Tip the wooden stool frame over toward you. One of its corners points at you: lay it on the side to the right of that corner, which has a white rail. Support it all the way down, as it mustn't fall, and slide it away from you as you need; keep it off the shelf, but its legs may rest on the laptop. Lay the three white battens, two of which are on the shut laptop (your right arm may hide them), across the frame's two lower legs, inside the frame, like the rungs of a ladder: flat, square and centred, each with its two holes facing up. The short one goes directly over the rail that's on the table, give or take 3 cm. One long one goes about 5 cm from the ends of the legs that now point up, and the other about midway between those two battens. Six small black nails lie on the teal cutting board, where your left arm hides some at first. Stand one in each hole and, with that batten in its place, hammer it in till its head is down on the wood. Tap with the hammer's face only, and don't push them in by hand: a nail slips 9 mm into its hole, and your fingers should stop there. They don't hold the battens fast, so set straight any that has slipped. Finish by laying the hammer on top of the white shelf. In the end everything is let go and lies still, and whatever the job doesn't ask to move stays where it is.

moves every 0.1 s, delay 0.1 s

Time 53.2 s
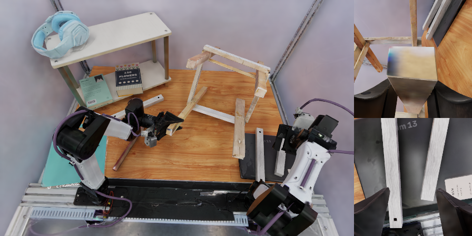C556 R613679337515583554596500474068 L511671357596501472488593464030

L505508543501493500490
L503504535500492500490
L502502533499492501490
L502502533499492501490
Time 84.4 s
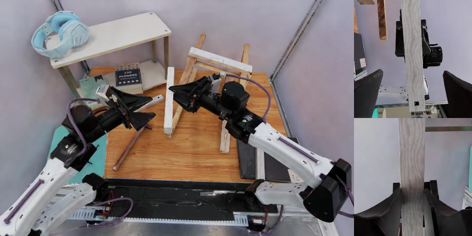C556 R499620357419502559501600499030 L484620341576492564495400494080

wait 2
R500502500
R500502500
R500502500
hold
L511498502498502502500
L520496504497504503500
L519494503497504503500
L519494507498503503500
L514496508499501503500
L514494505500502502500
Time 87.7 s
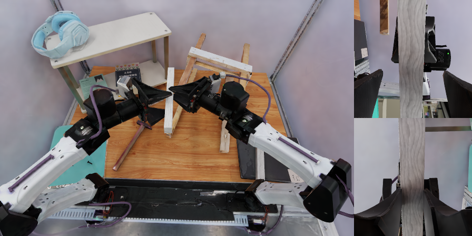C556 R499620357419503559502600498030 L497619345583502556501400502074

L500499500500500500460
L500500500500500500460
L500501500500500500463
L500498500501500499470
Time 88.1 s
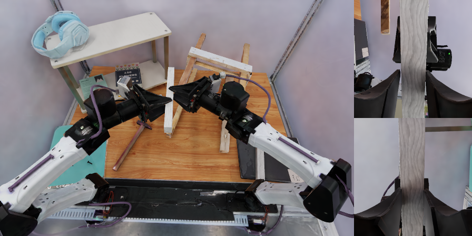C556 R499620357419502559501600498030 L497620345583503556502400503030

L500498500501500499470
L500498500500500499470
L500498500
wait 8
R500501500501500500540
R500501500501500500540
R500501500500500500540
R500500500500500500511
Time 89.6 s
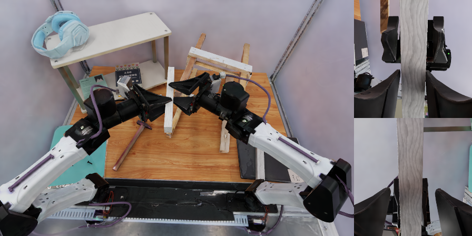C556 R499620357419503559502600498068 L497619345583503556502400502030

R500499500500500500507
hold
hold
hold
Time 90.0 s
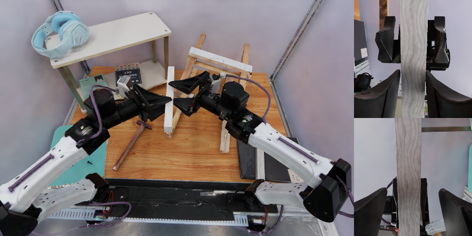C556 R499621357419503559502600498076 L497619345583502556501400502030

hold
R518499493501502502500
R537499487502505503500
R552499480504507504500
R560493478505508505500
R545513477501501494500
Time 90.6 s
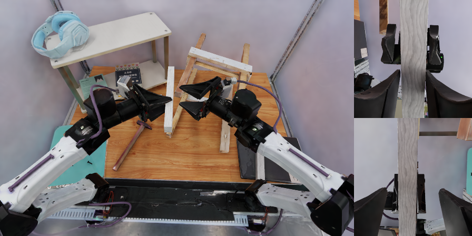C556 R511620354423498564499600502076 L497619345583502556501400502030

R529541478494495482500
R526565478487491470500
R532580475484491463500
R546579473485493459495
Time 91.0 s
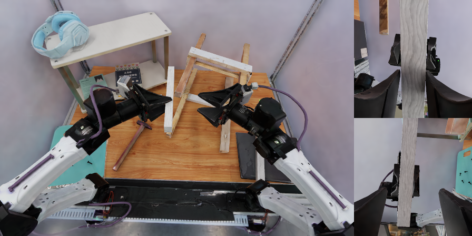C556 R524625348424506565511599504076 L497619345583502556501400502030

R554567468490494460495
R558555469494494460493
R559553472495495459500
R559554474493495459495
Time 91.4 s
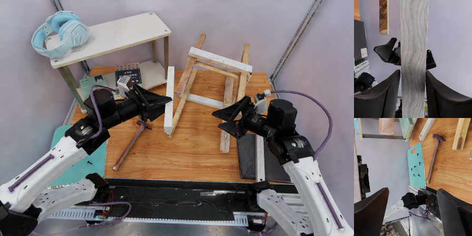C556 R543643345435538566547588496070 L497619345583502556501400502030

R559554475492496459500
R561554476490496459495
R563553478490498459500
R566549480491499458495
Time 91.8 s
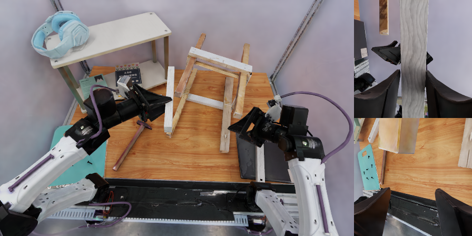C556 R562657341457561566577564491064 L497619345583502556501400502030

R568547482492499458500
R567547484492500459495
R567549485491502461500
R557544485492502466495
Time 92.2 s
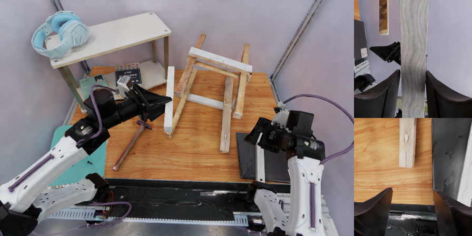C556 R581669338486576564595529486059 L497619345583502556501400502030

R550537488493502471500
R534528488494502481500
R520523488494502489500
R510515492495501495500
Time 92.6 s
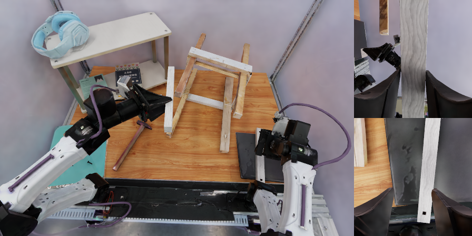C556 R594681334507581559598504483056 L497619345583502556501400502030

R505509495497501498500
R503505497
R502504497
R501505497
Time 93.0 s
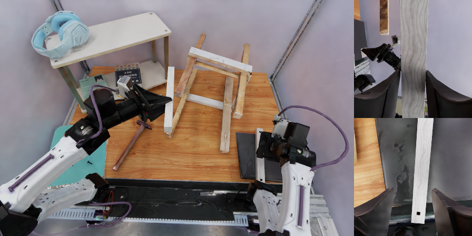C556 R596683333510581558598500483056 L497619345583503556501400502030

R501504497
R500504497
R500503498
R500503498
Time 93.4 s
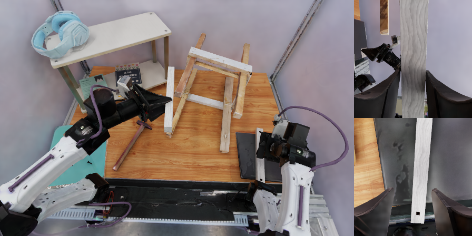C556 R596683332510581557598500482056 L497619345583503556501400502030

R500502499
hold
hold
hold
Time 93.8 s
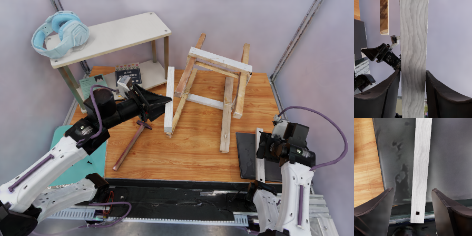C556 R596684332510582557598500482056 L497619345583503556501400502030

hold
hold
L503501494511505502490
L506502488521511503490
L509513486531517506490
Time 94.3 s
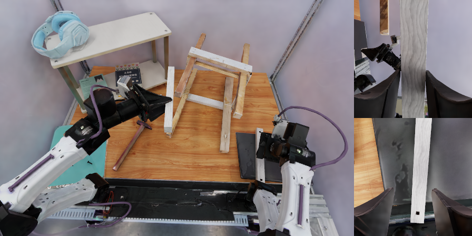C556 R596684332510582556598500482056 L498619344583502555502400500030

L512523484538521509490
L512537488541522512490
L514546491542522514490
L513556492539523515490
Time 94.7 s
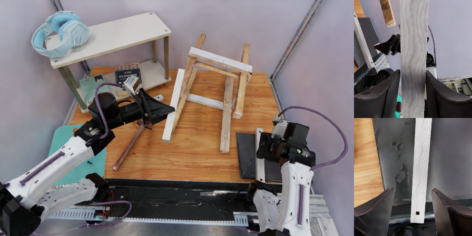C556 R596684332510582556598500482056 L501628341592496539508404472030

L512561492536523516490
L510558493537523516490
L509555494538522515490
L508558495536522517490
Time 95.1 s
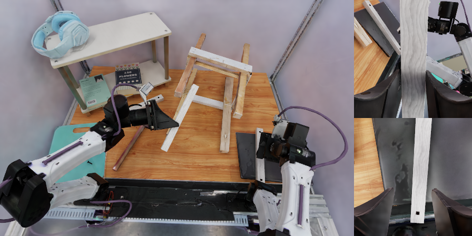C556 R596684332510582556598500482056 L505645341598504519514418444030

L506563495533522520490
L505566492530523523490
L504564489527525524490
L504558489527525525490
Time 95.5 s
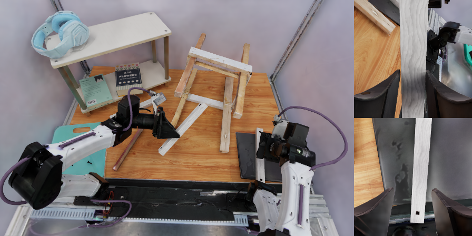C556 R596684332510582556598500482056 L507663341598520504516441421030

L503556491526525526490
L502556493525524528490
L501556496525523530490
L499556496525522531490
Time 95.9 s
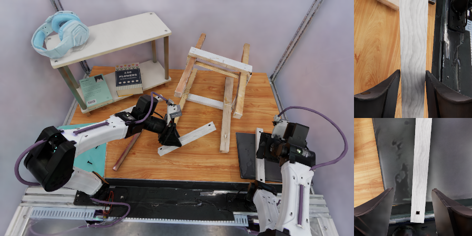C556 R596684332510582556598500482056 L510678340589544491507465406030

L497555496524522532490
L501551498524522530490
L506547501524521528490
L507544496518519523490
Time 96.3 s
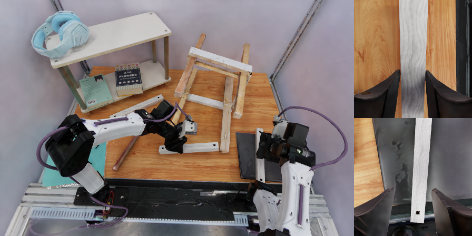C556 R596684332510582556598500482056 L513692339571569487493489401030

L506543491511516519490
L504536493506511512490
L504530498504507506490
L499522499501504503490
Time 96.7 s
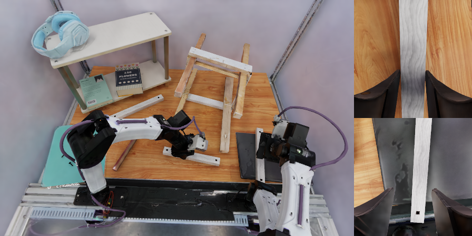C556 R596684332510582556598500482056 L517704337557581487479499402030

L496519497500503503490
L493516493498502504490
L490516492497502505490
L490515490497502505490
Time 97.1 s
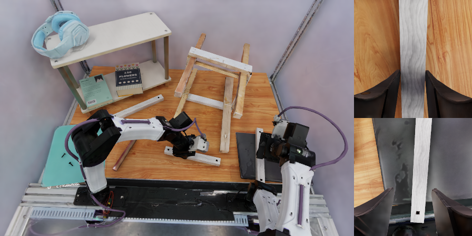C556 R596684332510582556598500482056 L518706338557581489478502402030

L490515490496502504490
L490515490496502504490
L491514490496503504490
L492512491497502504490
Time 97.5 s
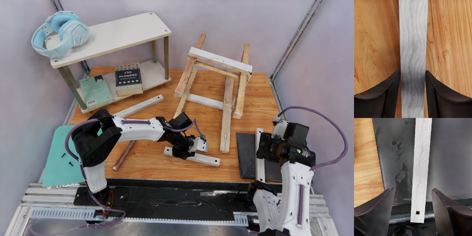C556 R596684332510582556598500482056 L517707338556582489478501402030

L495507493497502503490
L496503494498502502490
L497501495
L497501495
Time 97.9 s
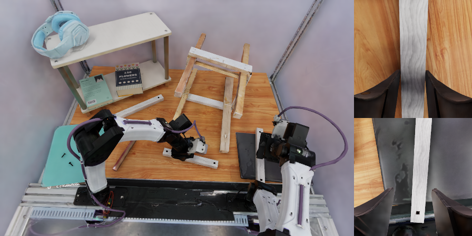C556 R596684332510582556598500482056 L516709337554583487477500403030

L498501495
L498501496
L499501497
hold
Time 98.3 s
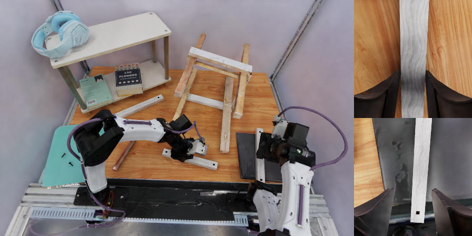C556 R596684332510582556598500482056 L516710336553583486476499403030

hold
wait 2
L501500501500499499523
L501500501500499499523
L501500501500499499522
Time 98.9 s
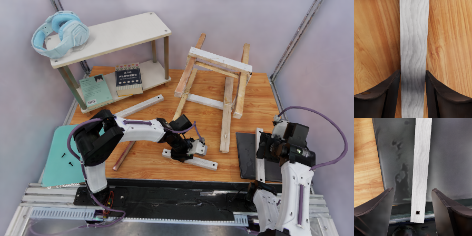C556 R596684332510582556598500482056 L515710336553583485476498403040

hold
hold
hold
hold
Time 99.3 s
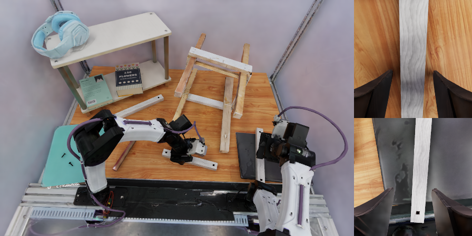C556 R596684332510582556598500482056 L515710336553583485476498403052

L494493498498500502500
L486487494496500505500
L477477500495493507500
L473466507496486507500
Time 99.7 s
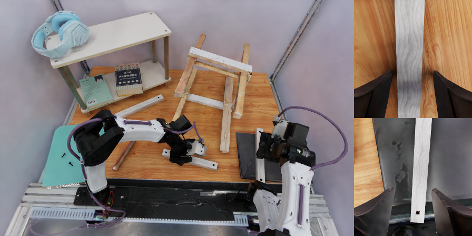C556 R596684332510582556598500482056 L514710334551584483476495403052

L460462522496474508491
L448464534497463510491
L439469539497458512487
L434475537496456513492
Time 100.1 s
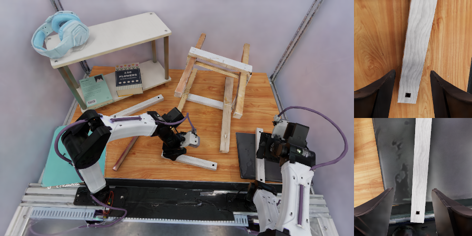C556 R596684332510582556598500482056 L503703339548587489498488401043

L434479530494457513488
L434481526494458513492
L435482520493459512489
L436483516493459512493
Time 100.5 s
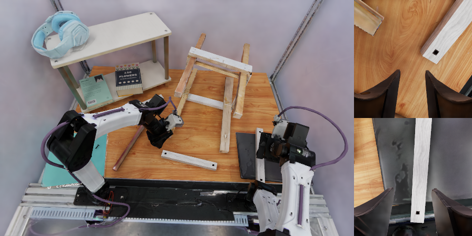C556 R596684332510582556598500482056 L485699349541591501540484410029

L437483512492459511495
L438483508492459511500
L439484504492459510500
L440485501492459510500
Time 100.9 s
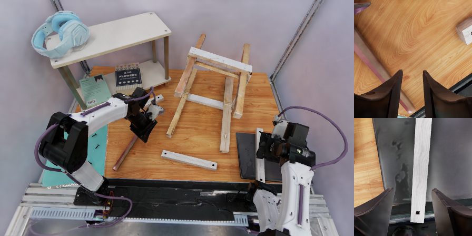C556 R596684332510582556598500482056 L467697353531595506573481434024

L440485497491460509500
L440487493490460509500
L441490489489460508500
L443491486489460508500
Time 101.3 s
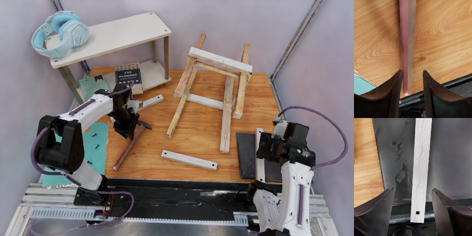C556 R596684332510582556598500482056 L451696354522597507593481470024

L445492483489460507500
L447494480488460507500
L450497477488460506500
L452500475487461505500
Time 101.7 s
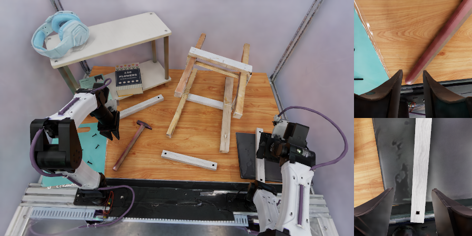C556 R596684332510582556598500482056 L435695352517598505598482511024

L455503473487461504500
L457504473488461504500
L461508468487461503500
L464511464485462502500
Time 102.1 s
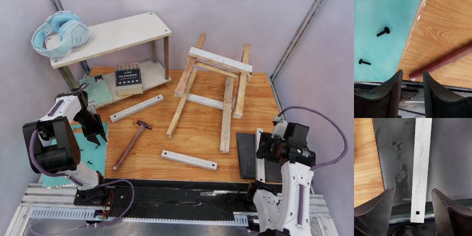C556 R596684332510582556598500482056 L422697347515599503585486550024

L466513461485462501500
L467514460485463500500
L472513461485467499500
L476513464486471499500
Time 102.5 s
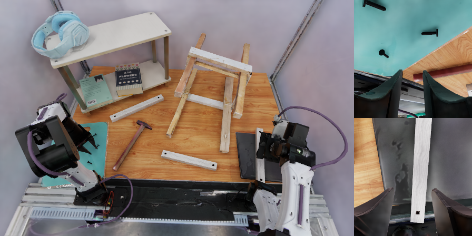C556 R596684332510582556598500482056 L413701339517599499563490577024

L484509471488480499500
L489506475490486499500
L493503482492493500500
L496501486493496500500
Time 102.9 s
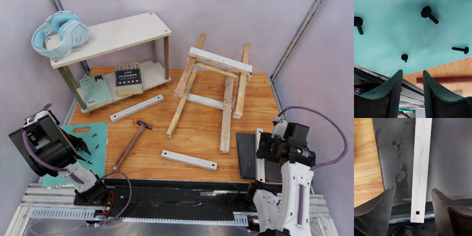C556 R596684332510582556598500482056 L406704332521598497540494591024

L499500488493498500500
L499500489494499500500
L499499489494499501500
L499499489494499501500
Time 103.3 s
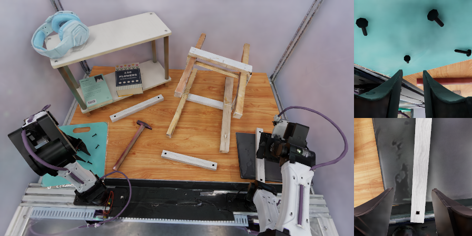C556 R596684332510582556598500482056 L406705332521598497539495592024

L499499489494499500500
L500499491495499500500
L501499493497500499500
L502498497
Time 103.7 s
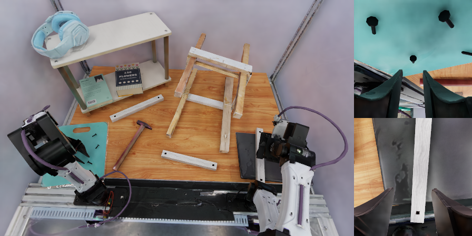C556 R596684332510582556598500482056 L405705330520598493538499593024

L501499499
hold
hold
hold
